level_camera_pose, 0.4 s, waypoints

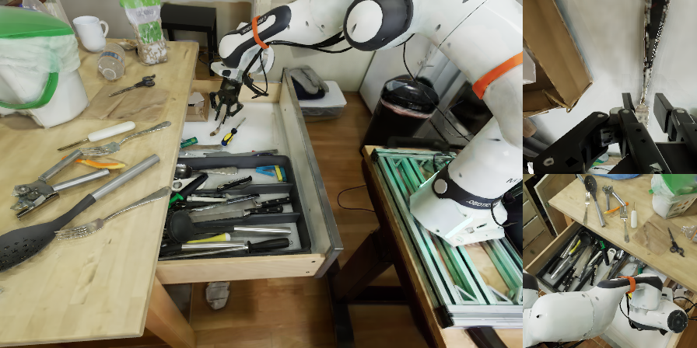R -114 619 816, -31 91 -27, 94 24 -25, 23. Camera 457, 6 75 66, 100 -7 0
R471655454469591473594524475023

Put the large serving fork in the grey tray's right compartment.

R469627449471592475592520467031
